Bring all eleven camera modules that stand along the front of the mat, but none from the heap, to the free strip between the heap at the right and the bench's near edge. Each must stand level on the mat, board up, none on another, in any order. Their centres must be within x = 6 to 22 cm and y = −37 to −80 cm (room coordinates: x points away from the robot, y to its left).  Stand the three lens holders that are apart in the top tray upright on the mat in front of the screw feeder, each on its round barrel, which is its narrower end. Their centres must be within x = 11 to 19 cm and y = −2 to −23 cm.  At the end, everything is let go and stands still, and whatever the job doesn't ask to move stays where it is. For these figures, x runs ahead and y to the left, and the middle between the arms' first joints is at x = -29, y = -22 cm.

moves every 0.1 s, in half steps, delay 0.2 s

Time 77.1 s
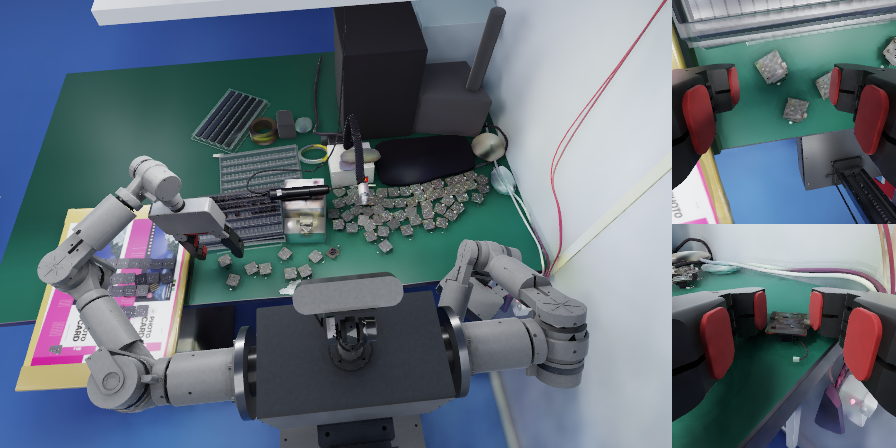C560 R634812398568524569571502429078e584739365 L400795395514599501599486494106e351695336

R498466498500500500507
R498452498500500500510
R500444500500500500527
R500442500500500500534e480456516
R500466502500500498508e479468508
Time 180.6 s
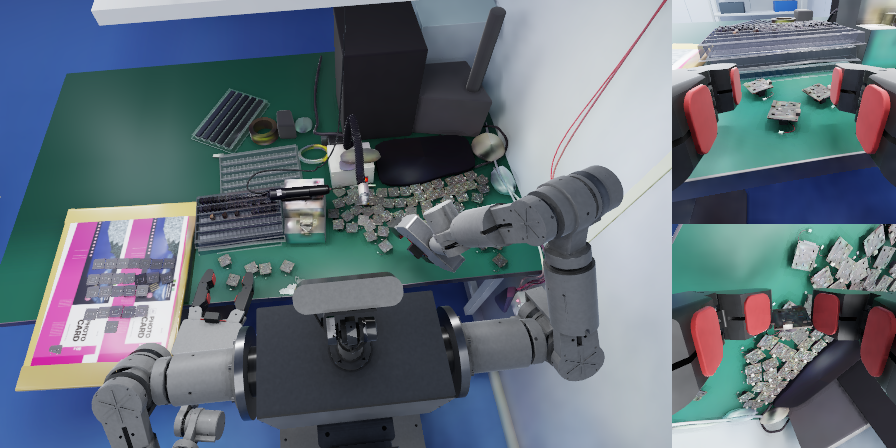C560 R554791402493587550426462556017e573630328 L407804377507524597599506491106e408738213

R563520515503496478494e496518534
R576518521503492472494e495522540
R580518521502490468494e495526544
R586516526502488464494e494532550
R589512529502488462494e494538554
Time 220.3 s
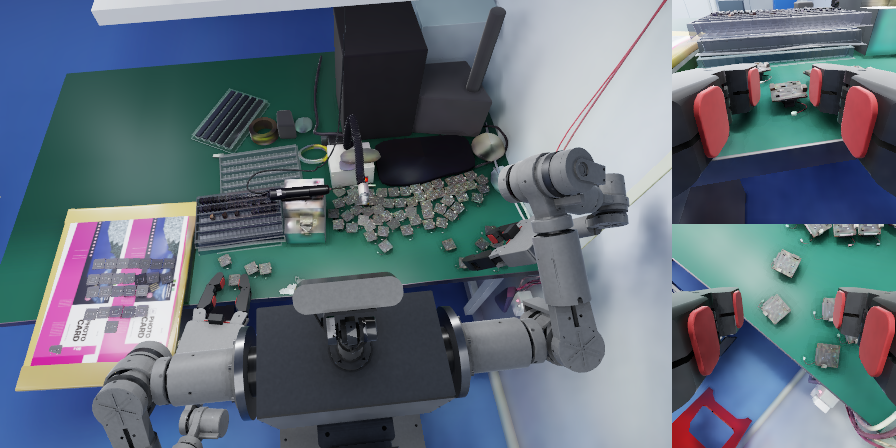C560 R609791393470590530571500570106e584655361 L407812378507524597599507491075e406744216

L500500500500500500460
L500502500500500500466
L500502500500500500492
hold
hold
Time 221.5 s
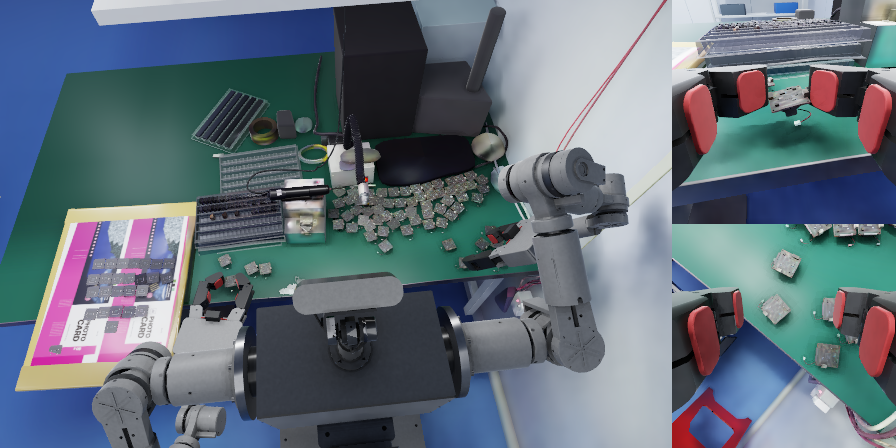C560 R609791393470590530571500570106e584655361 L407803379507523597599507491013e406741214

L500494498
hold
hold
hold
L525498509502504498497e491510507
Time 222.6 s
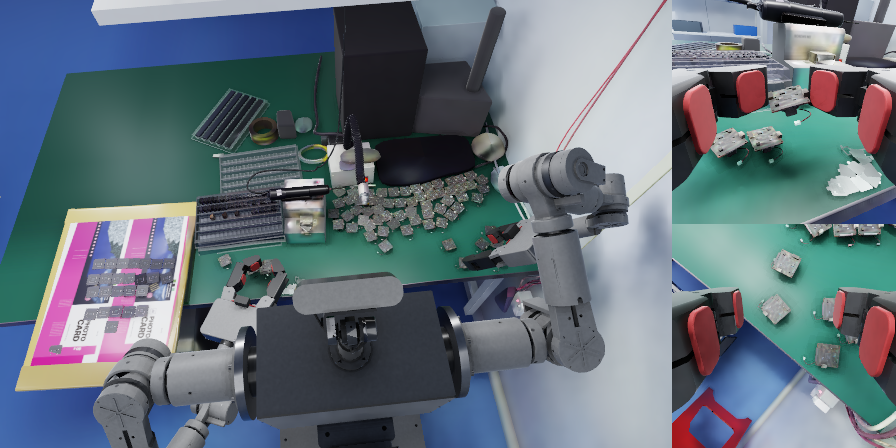C560 R609791393470590530571500570106e584655361 L451795390538507592593495462013e395754228

L625540497511540505497e438548618
L577544495509530509497e451528595
L534532500505516507497e469514559
L508512503e487504523
hold
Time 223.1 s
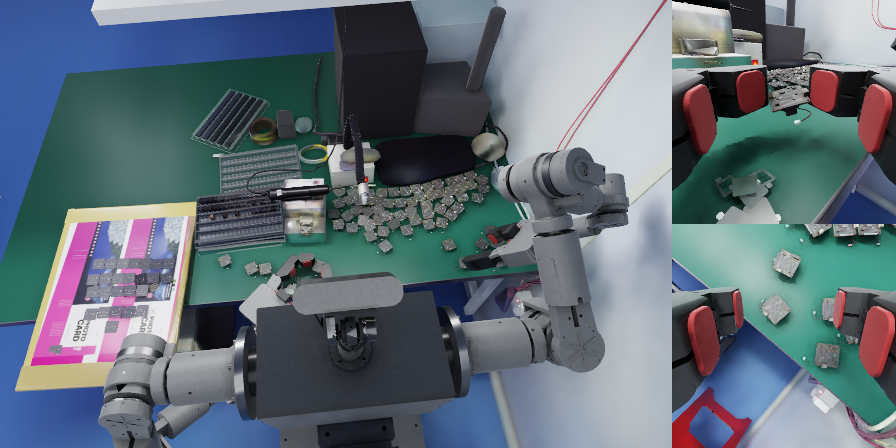C560 R609791393470590530571500570106e584655361 L481805390565501576576502435013e381767253

hold
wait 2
L514498504498502500497e503504506
L549494512496506496497e513512528
L596490519495512489497e527524560
L642482525494518485497e540530589
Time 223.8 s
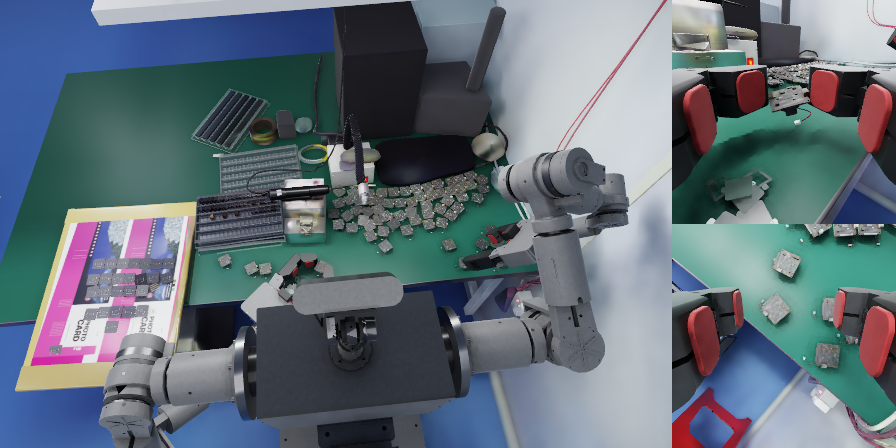C560 R609791393470590530571500570106e584655361 L486805391567501575575501433013e382769260

L679470523491526487497e551528617
L702466514491532491497e557516634
L710468498494536497497e563502646
L709468484497538506497e569484653
L688486478500538514497e569466647
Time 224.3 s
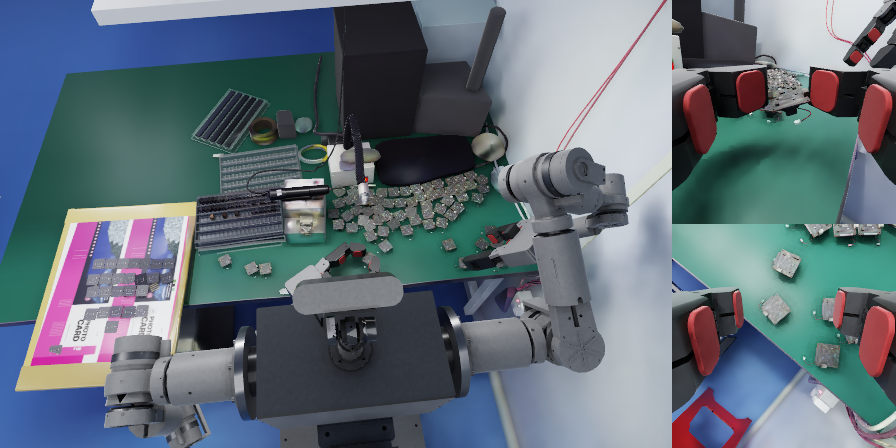C560 R609791393470590530571500570106e584655361 L539797394585500552552489415013e396771292

L662500475503534523497e570448639
L627512483507528527497e562440620
L593522493507522527497e559436600
L564522503511516525497e549440578
L537516512510510519497e536452555
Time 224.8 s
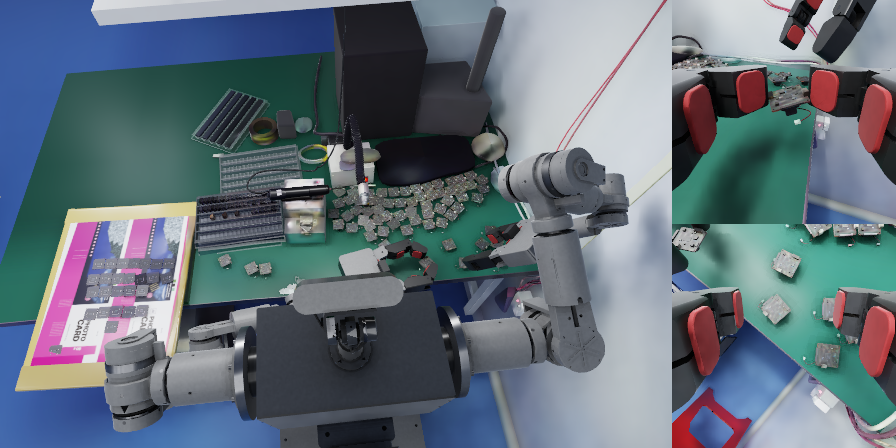C560 R609791393470590530571500570106e584655361 L574799389594515530530499405012e410762320

L519510508505506511497e521472529
L505504505e509490511
hold
hold
hold
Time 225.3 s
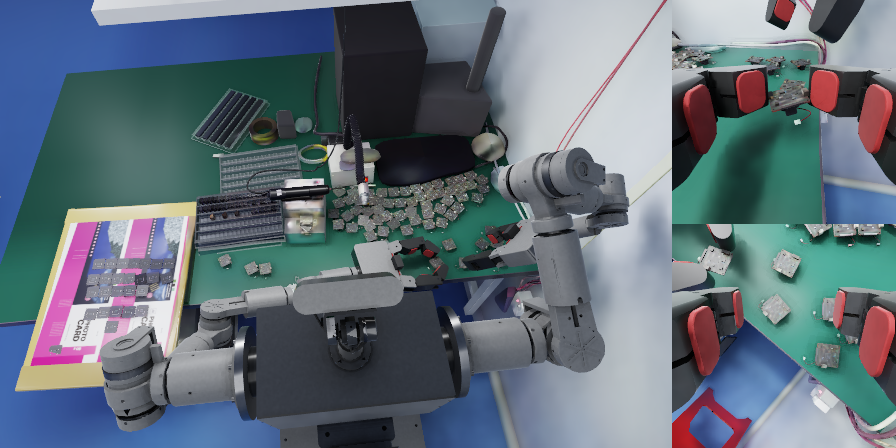C560 R609791393470590530571500570106e584655361 L578802391594524526525505403012e417754330

hold
L500510502
L500520504
L500522502
L502522502
L502522502
L500522502
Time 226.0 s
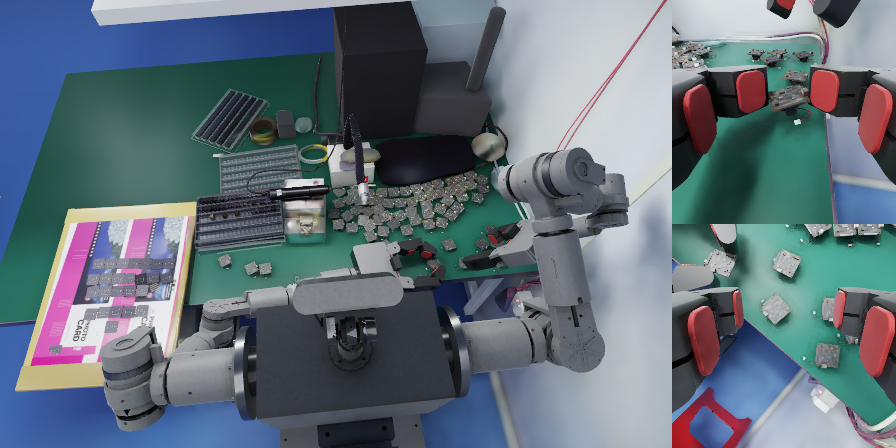C560 R609791393470590530571500570106e584655361 L578808392594524526525506403012e419754330

L500514502
L500508500
L500506500
L500506500
L500502500500500500540
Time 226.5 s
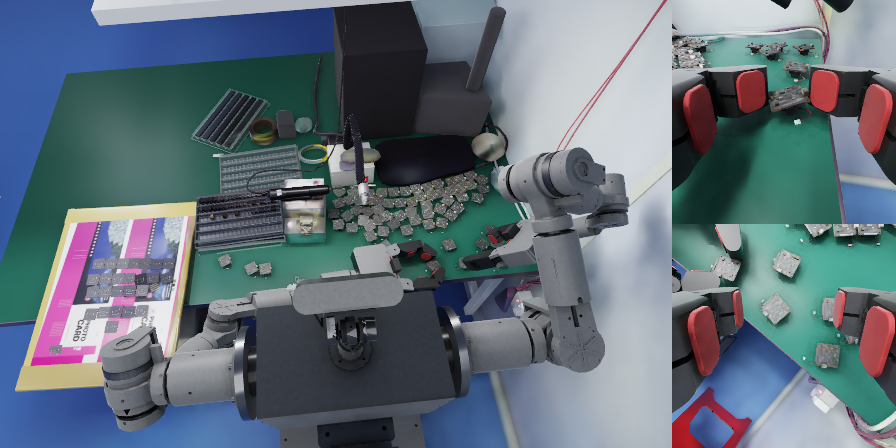C560 R609791393470590530571500570106e584655361 L578811392594524526525506403012e422753329

L498500500500500500540
L496498500500500500540
L496496500500500500523
L496490498500500500517
L494488501
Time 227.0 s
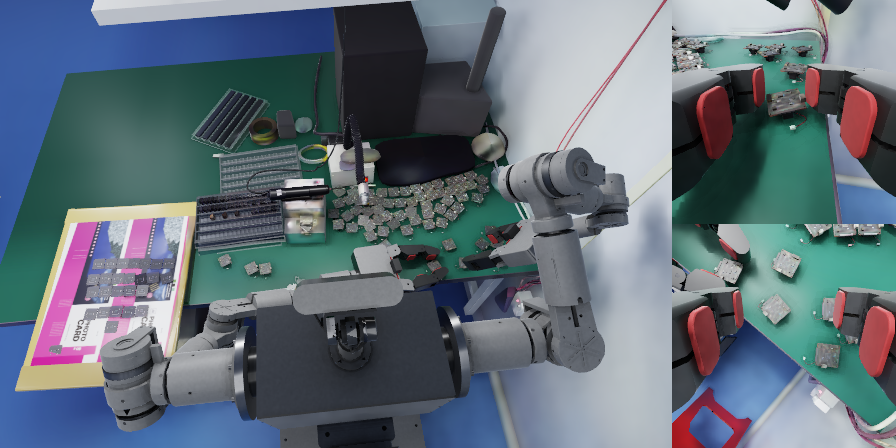C560 R609791393470590530571500570106e584655361 L578810391594523526525506403071e421754329

L496472502
L496456502500498502509
L496448502500498502534
L498446498500500500537
L500468500500500500510
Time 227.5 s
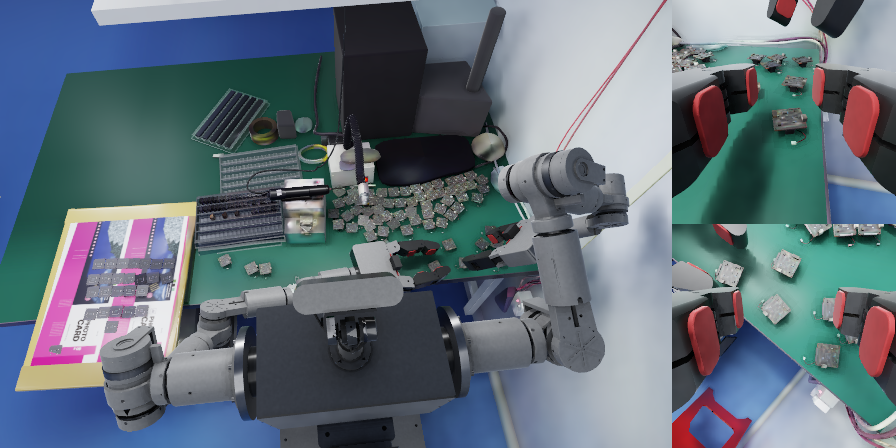C560 R609791393470590530571500570106e584655361 L577800391594523526526505404097e416754330

L500492500
hold
hold
hold
hold
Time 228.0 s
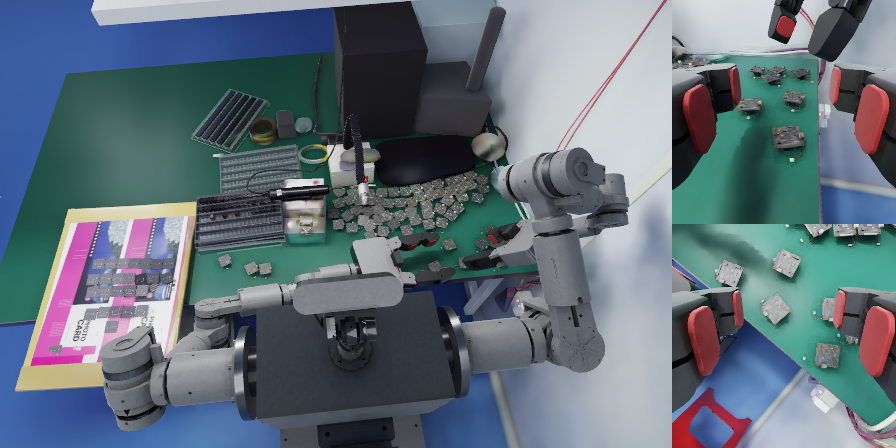C560 R609791393470590530571500570106e584655361 L577796391594523526526505403106e411754331

L491502507e494498503
L463500522506500499500e471500505
L429498540513498495500e445504502
L398498548515498494500e422504499
L370496543517500494500e400502496
L348492528519504494500e385496488
L332494506519508496500e375488481
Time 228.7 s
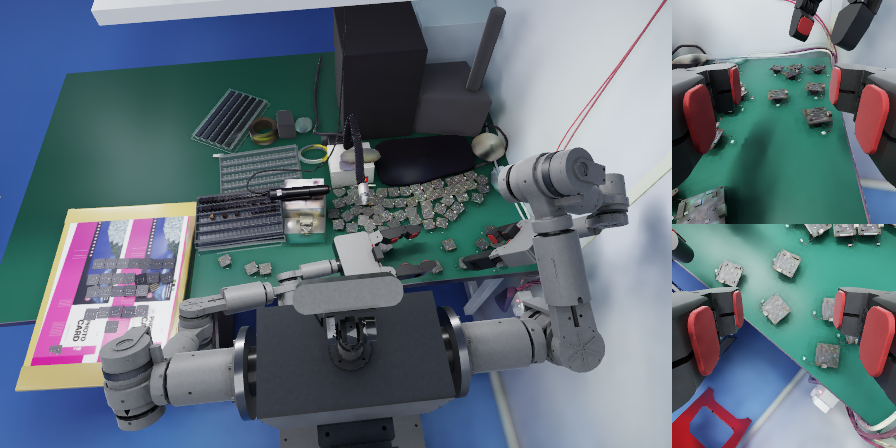C560 R609791393470590530571500570106e584655361 L556797401594517529527515405106e396754330

L329494478518512498500e374480473
L328498454516514500500e375472463
L333502432512516501500e382466456
L345500415508518503500e395460453
L363502411504516504500e411460453
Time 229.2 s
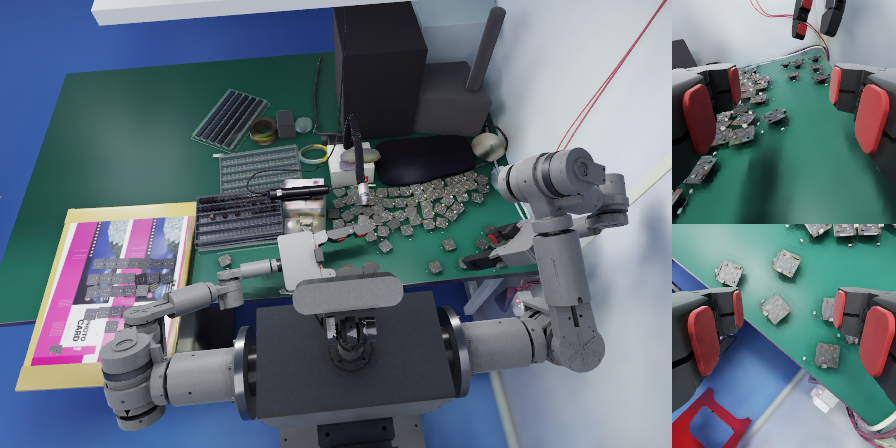C560 R609791393470590530571500570106e584655361 L511795393597512521516529406106e366749323

L387502418500514504500e430464458
L415502436500512504500e451472468
L450500460500508502500e472482481
L482500484e489494493
L496500498
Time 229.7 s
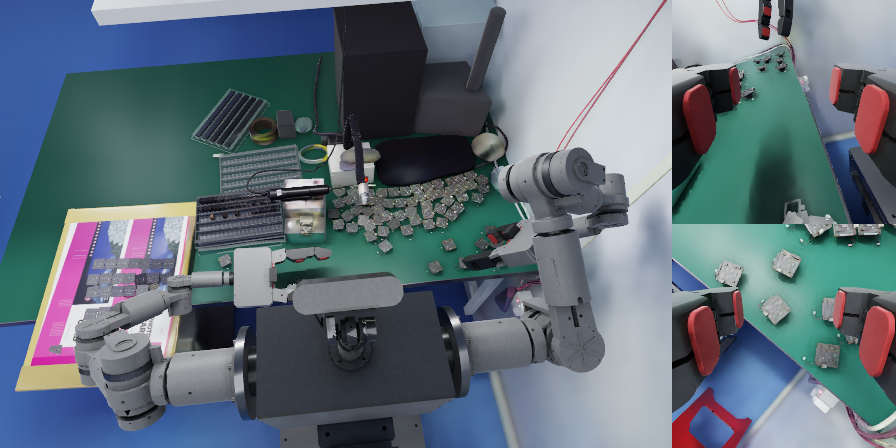C560 R609791393470590530571500570106e584655361 L485796374599515509504531405106e349741314

hold
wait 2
L466504516496494502500e487496486
L375522556485480506500e467488456
L273538580473466511500e448476427
L217542563466460514500e442464413
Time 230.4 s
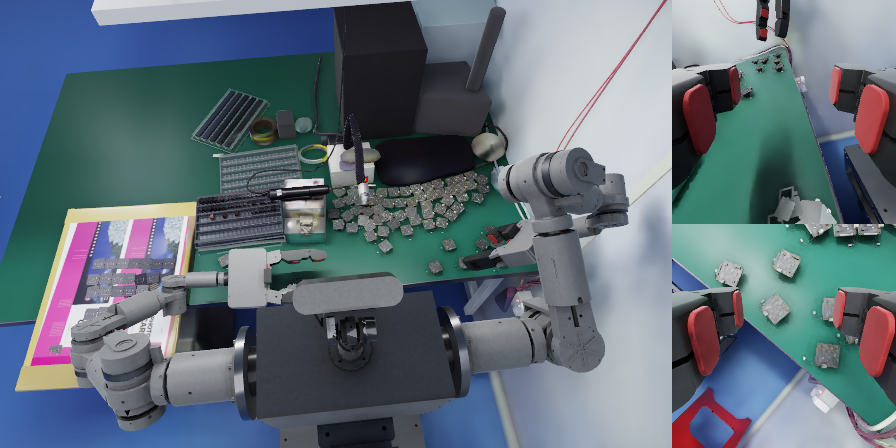C560 R609791393470590530571500570106e584655361 L474796378598516513508526404106e345738309

L226530534468462514500e449460418
L314518506479474510500e468470446
L430506496492490503500e488488479
L490500497
hold
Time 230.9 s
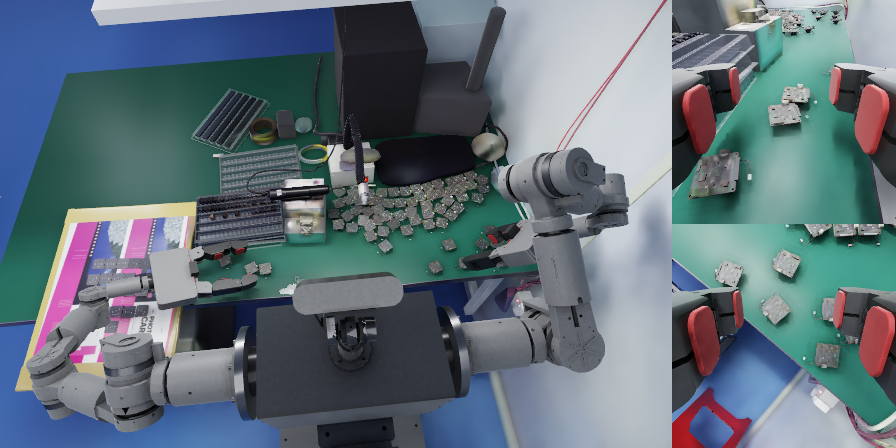C560 R609791393470590530571500570106e584655361 L419803388589531534534507406106e335732294

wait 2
L504506502498498504500
L507512505497496508500
L505514507497496508500
L504512504497496506500
L504508502
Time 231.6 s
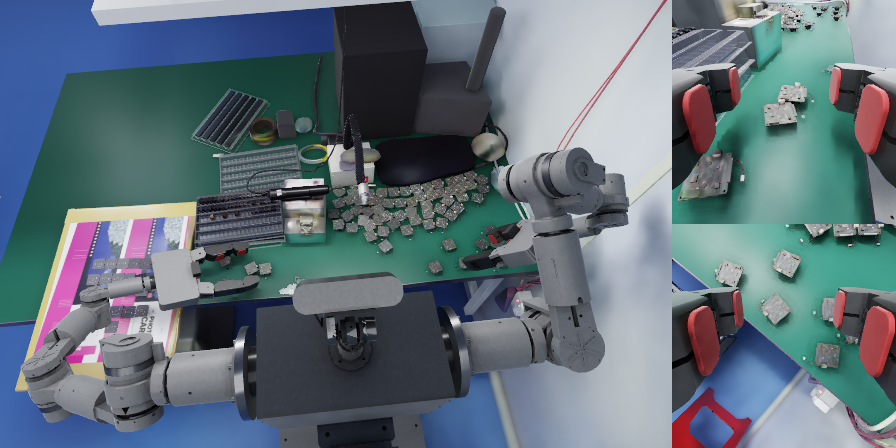C560 R609791393470590530571500570106e584655361 L422805389587535535535506407106e334730292

L502508502
L500510500
L500510500
L500510500
L500508500
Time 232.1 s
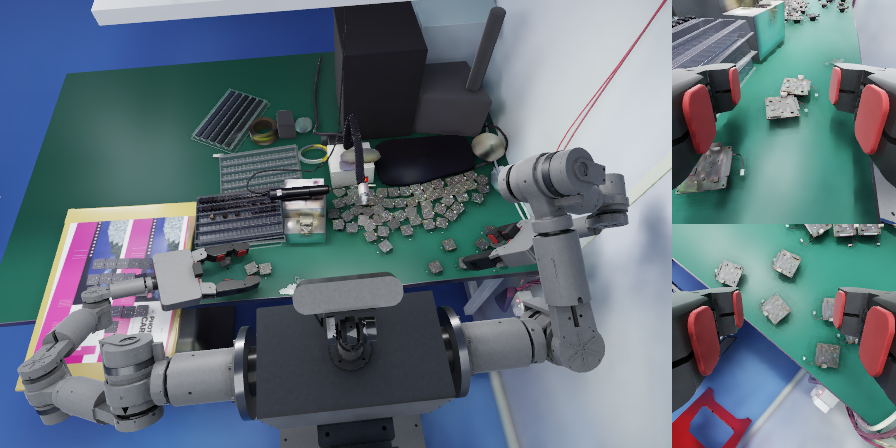C560 R609791393470590530571500570106e584655361 L422808389586536536536506407106e334730291

L500506500
L500506500
L500506500
L500504500
L500504500
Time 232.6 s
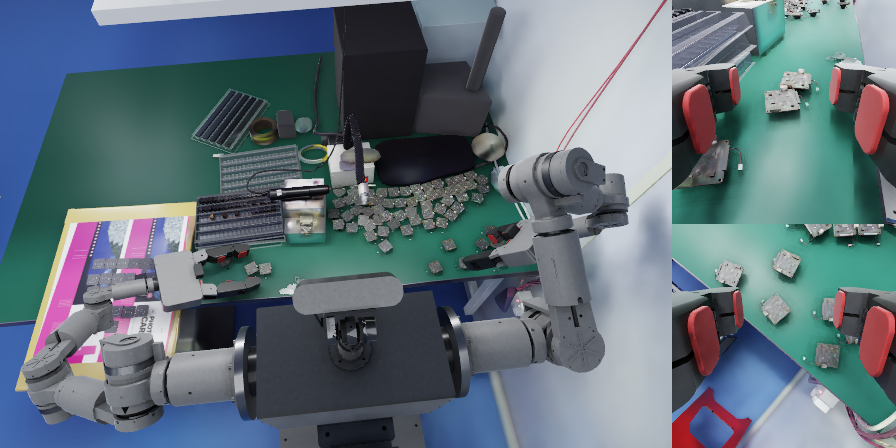C560 R609791393470590530571500570106e584655361 L422809389586536536536506407106e334731292

L500504500
L500504500
L500504500
L500506500
L500504500
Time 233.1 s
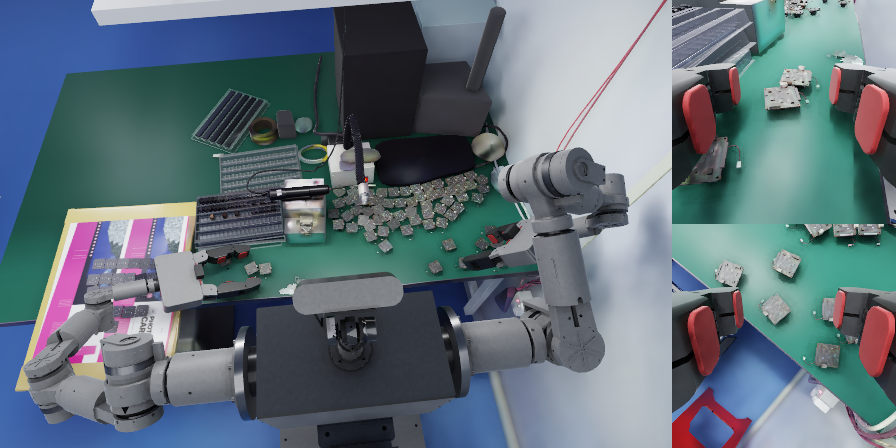C560 R609791393470590530571500570106e584655361 L422810389586536536536506407106e335732292

L500504500
L500504502
L500504500
L500504500
hold
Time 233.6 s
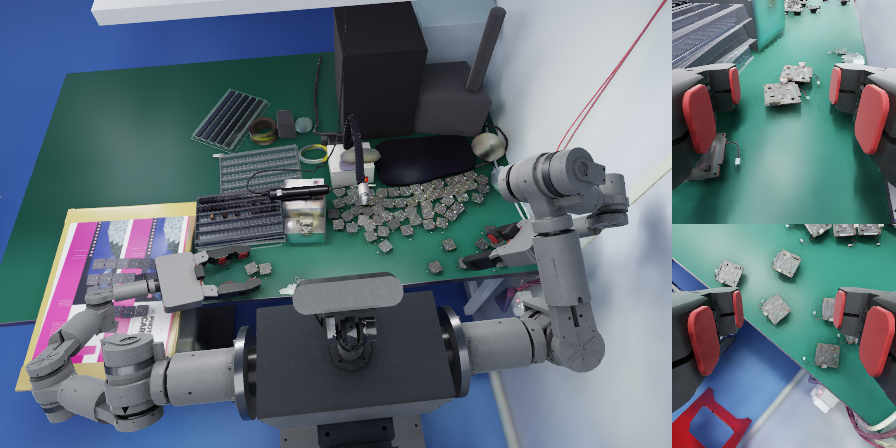C560 R609791393470590530571500570106e584655361 L422812389586536536536506407106e335733293

hold
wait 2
L500502502500500502464
L498502502500500502464
L496502502
L498502502500500500513
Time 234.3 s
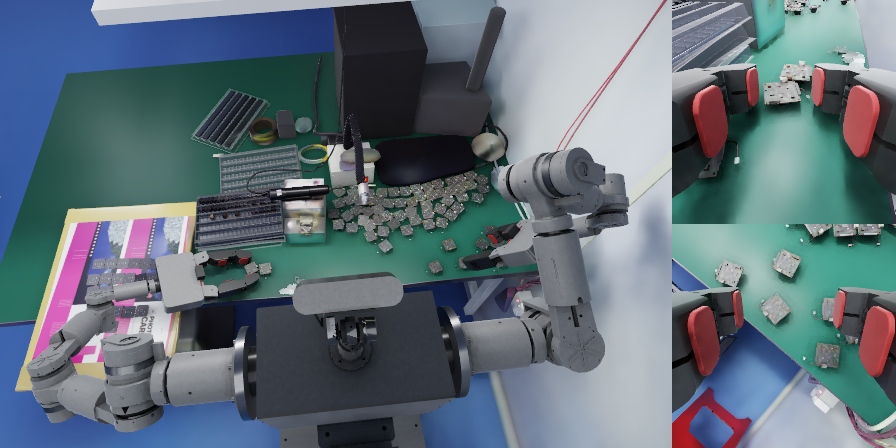C560 R609791393470590530571500570106e584655361 L422812389586536535536506407057e335733293

L498500504500500500460
L500500502500500500460
L500502500500500500466
L500502500500500500484
L500502500500500500490
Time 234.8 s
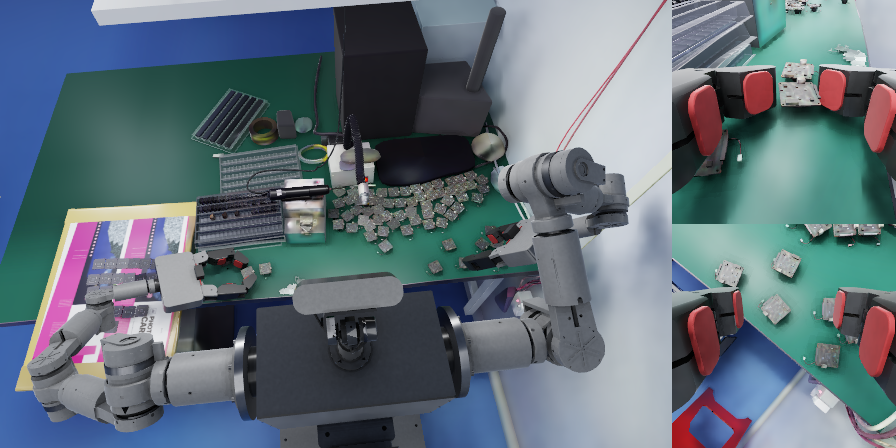C560 R609791393470590530571500570106e584655361 L421812389586536535536506407021e335733293

L500502500500500500493
hold
hold
L500474500
L500448500
L500434502
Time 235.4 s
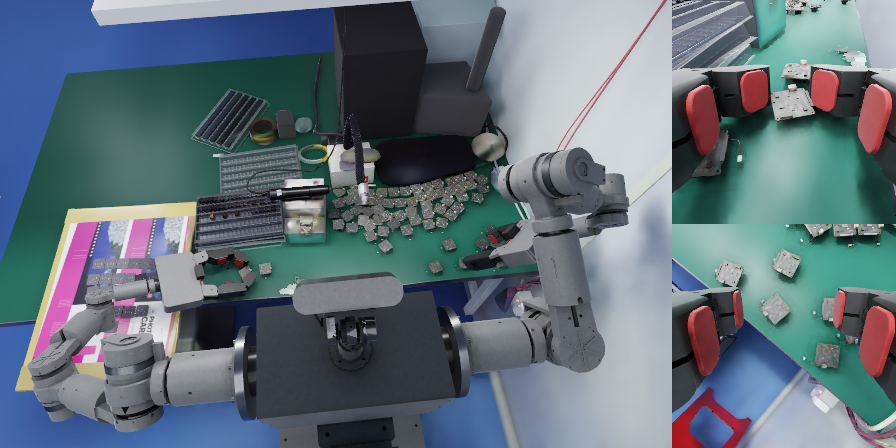C560 R609791393470590530571500570106e584655361 L422811389586537535535506407015e335731292

L496432504
L496462502
L498492500
hold
hold
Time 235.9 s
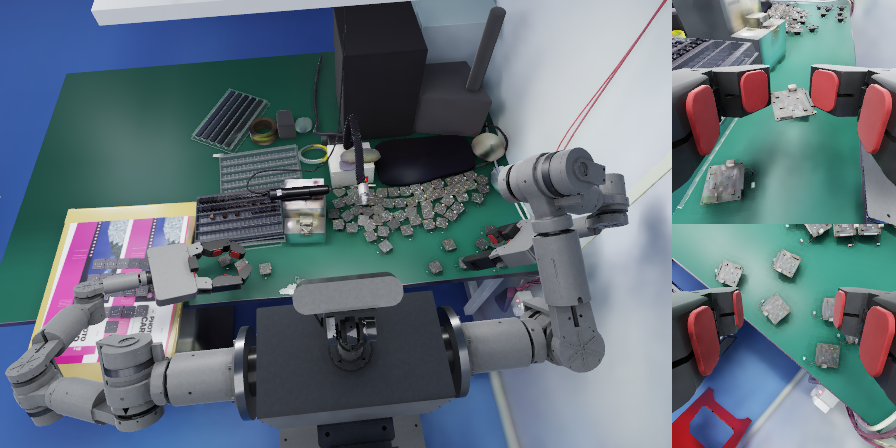C560 R609791393470590530571500570106e584655361 L421798390586536536536506407015e332726290

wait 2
L536502498496502498496e505510509
L626506487491514487496e524540539
L722502466486526478496e552570575
L766486445485532476496e571578585
L745468438486530478496e574568577
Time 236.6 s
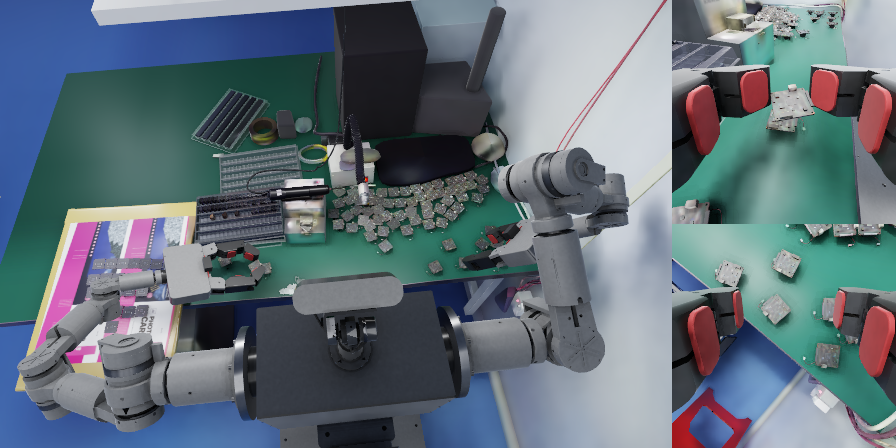C560 R609791393470590530571500570106e584655361 L446800386592531525527497404015e336732296

L663470453491520487496e554542551
L565486477498508496496e522516519
L510500499
hold
hold
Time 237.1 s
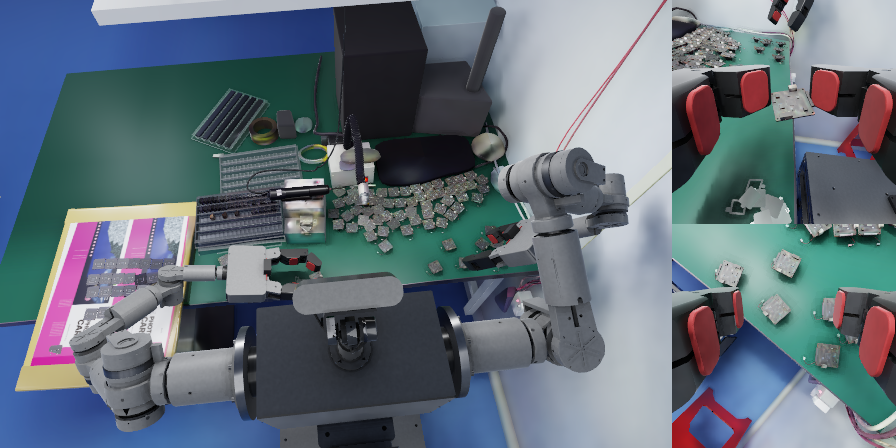C560 R609791393470590530571500570106e584655361 L482794376597522509511489401014e348743309

hold
L512502503e507504507
L542508517e523512525
L581516534e549520548
L618524542498500502497e573524567
L652524544500502504497e595520580
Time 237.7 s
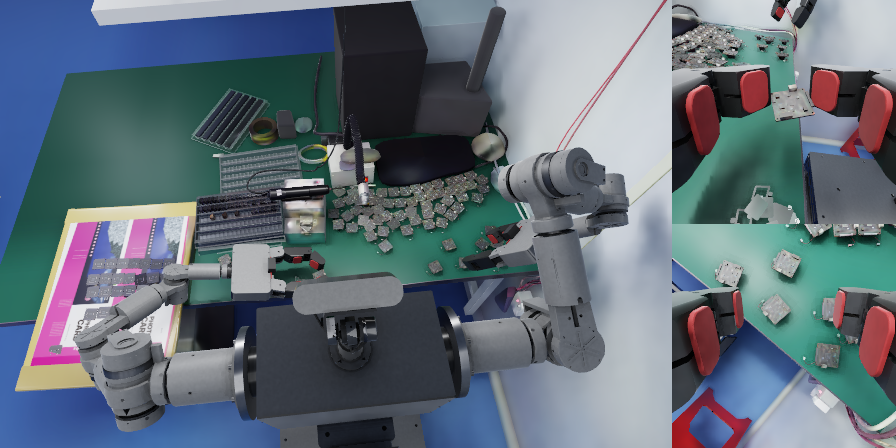C560 R609791393470590530571500570106e584655361 L490797380597523509512489401014e355745315

L673524538503504506497e615514586
L684518530507504509497e625502581
L683514519509504511497e631490572
L676508511513504514497e632480562
L657498504515504512497e621474546
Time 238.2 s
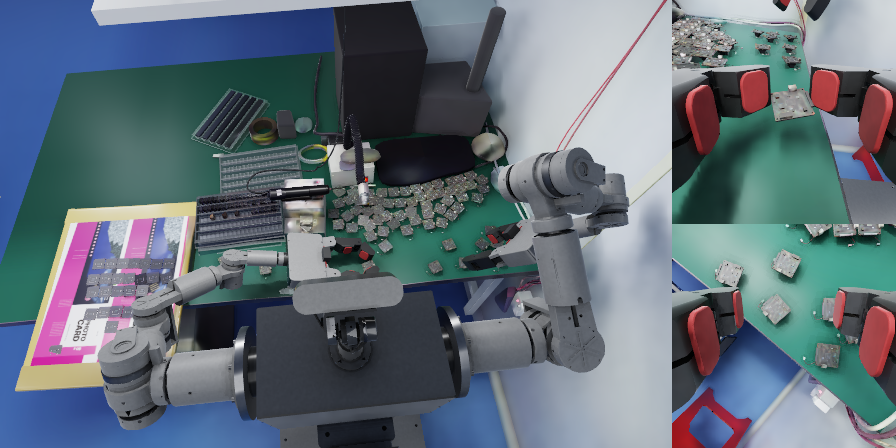C560 R609791393470590530571500570106e584655361 L535803389595529507510494401014e382747333

L631492497515504510497e607474531
L597490495513502508497e580478519
L557492497507502505497e547484510
L522496501e520494504
hold
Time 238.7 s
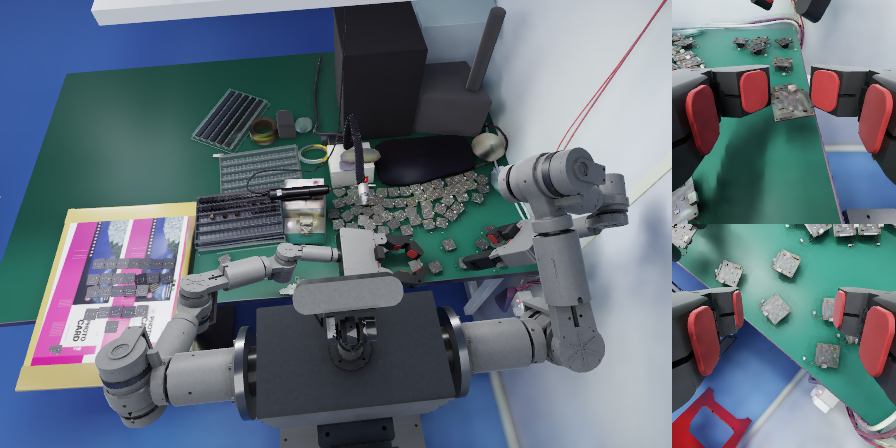C560 R609791393470590530571500570106e584655361 L565802389593536508507505400013e406742342

hold
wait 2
L499510508
L498520514
L501516512
L498516514
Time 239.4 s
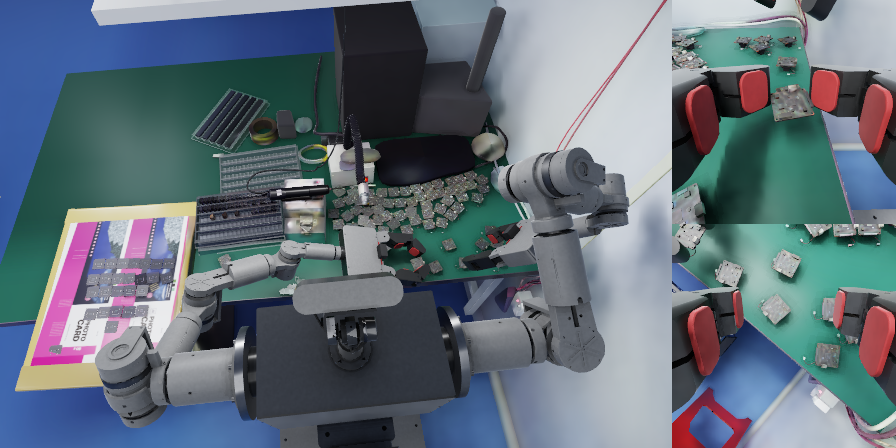C560 R609791393470590530571500570106e584655361 L564805393593537510508506400013e410742342

L498518516
L501516512
L501514512
L500518514
L501516510
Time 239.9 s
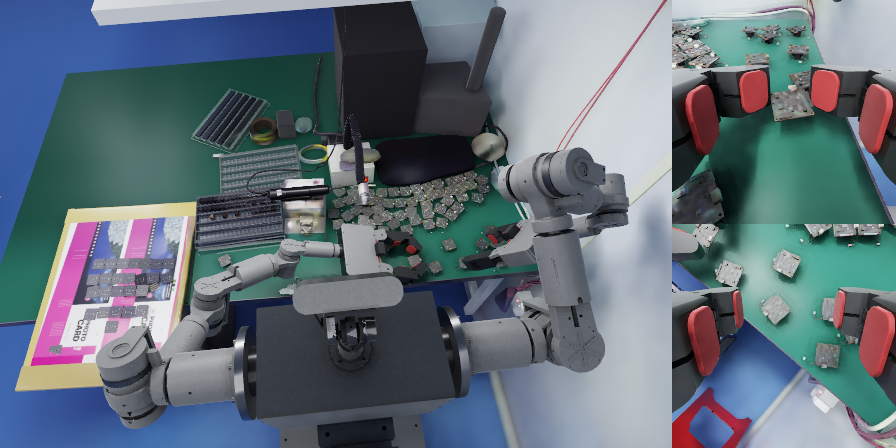C560 R609791393470590530571500570106e584655361 L564809396593537509507506400013e415744340

L499510506
L502504500
L500504500
L500504498
L500502500500500500540
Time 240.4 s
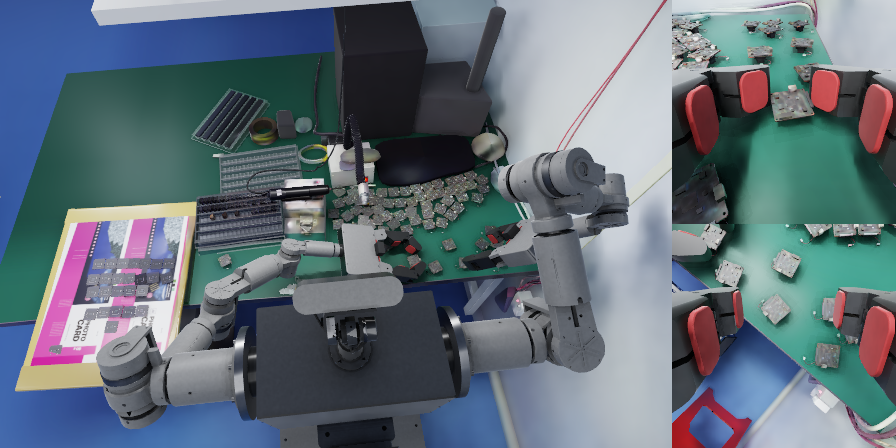C560 R609791393470590530571500570106e584655361 L564812398593537509507506400013e421744338

L498500500500500500540
L496496500500500500540e482492512
L496494502500500500523e478490514
L496490502500500500514
L496484504
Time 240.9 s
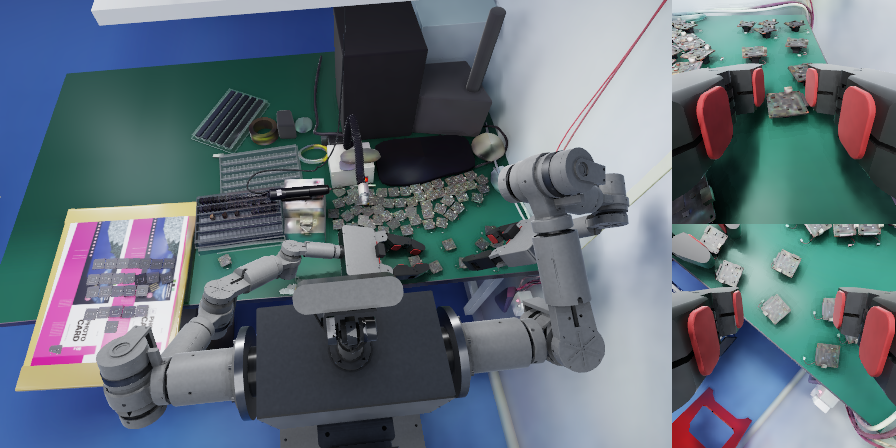C560 R609791393470590530571500570106e584655361 L565811396593536508506505400071e419743339

L494468503
L496454502500498500510
L500446470500498500537
L503444440502500502535
L500468466502500502510
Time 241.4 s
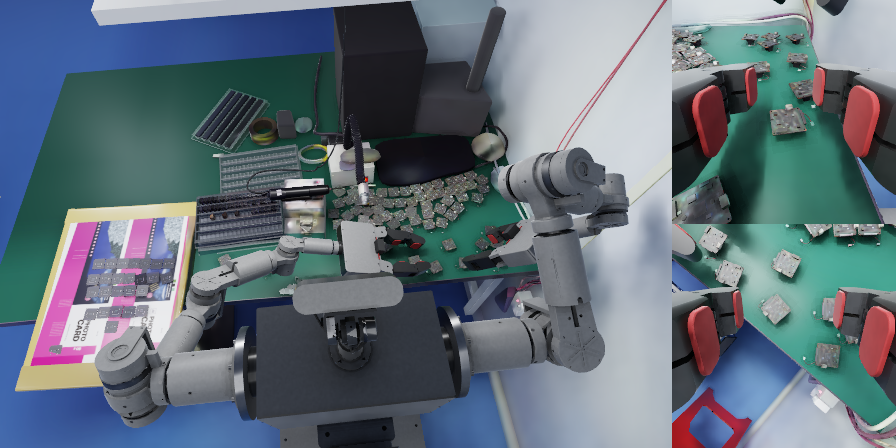C560 R609791393470590530571500570106e584655361 L564802394593536509508505400097e411739344

L496494500
L498500504
hold
hold
hold
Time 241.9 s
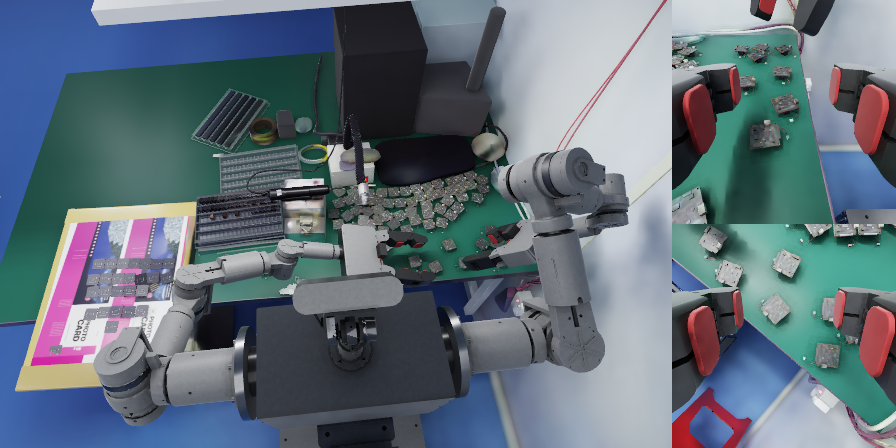C560 R609791393470590530571500570106e584655361 L564797389593536509507506400106e402737346

hold
L490500499498500498500e492506497
L460502495491500493500e467514490
L425500489483502488500e435520484
L391492481478502483500e410524473
L364478478476500479500e390524461
L342460475477500475500e379520448
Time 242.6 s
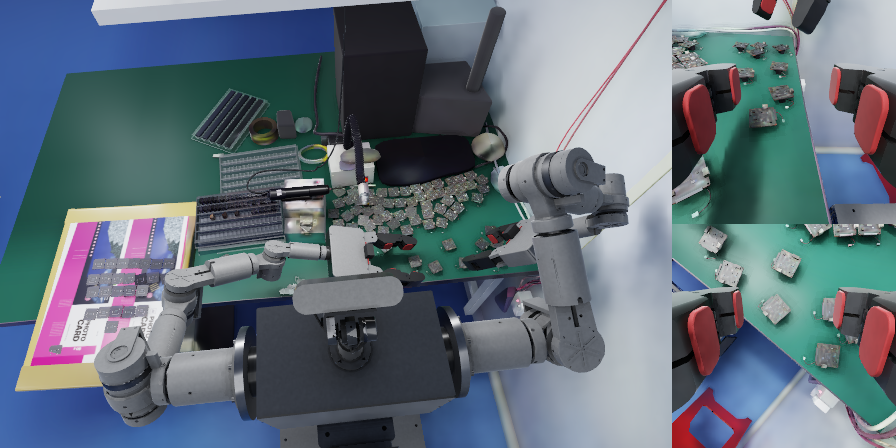C560 R609791393470590530571500570106e584655361 L549797387595530504506495400106e390740341

L328446474479498473500e379512435
L329432468483498472500e384504428
L339428469487496474500e400496428
L356432471493496477500e415488432
L390446475496496483500e440488447
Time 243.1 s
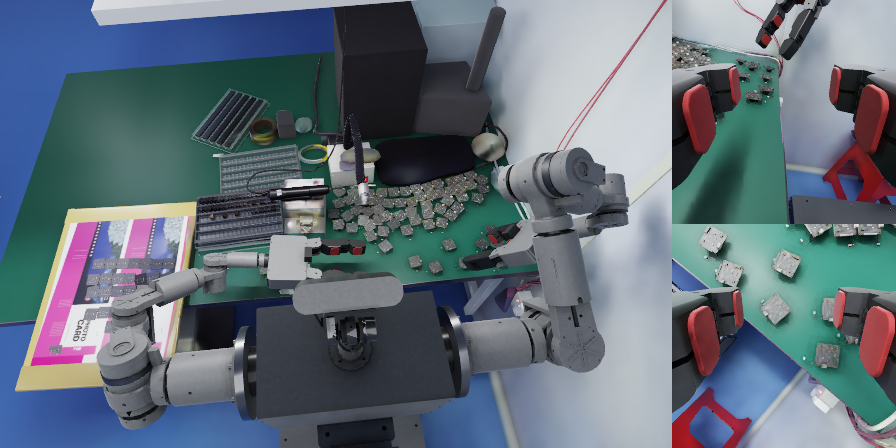C560 R609791393470590530571500570106e584655361 L506782379600507502504476403106e363743327

L435466484497498490500e464490468
L474486495e487496488
L494494499
hold
hold
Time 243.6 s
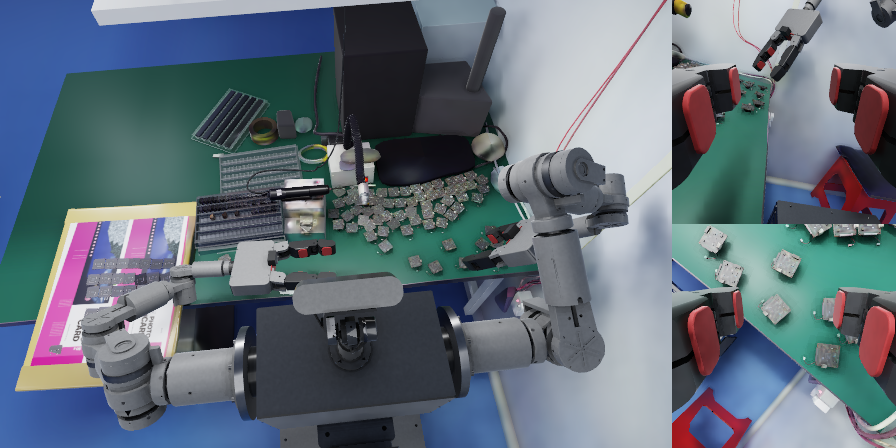C560 R609791393470590530571500570106e584655361 L490774375600498504503474404106e349740316

hold
L436542529513492514500e478490481
L282628577536476540500e435466438
L322604560526480533500e449472452
L276606538525482541500e447464439
L256600524527484545500e449460436
L357560513511488527500e472476463
